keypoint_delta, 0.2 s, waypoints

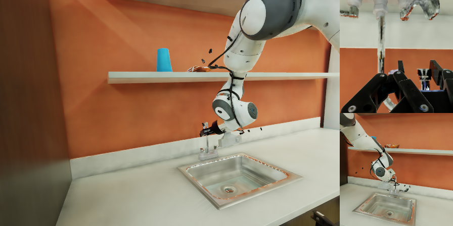R 187 253 922, -41 47 78, -88 1 -47, 40. Camera 421, -1 13 99, 100 5 0

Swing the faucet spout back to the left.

R530489496491497501486496491
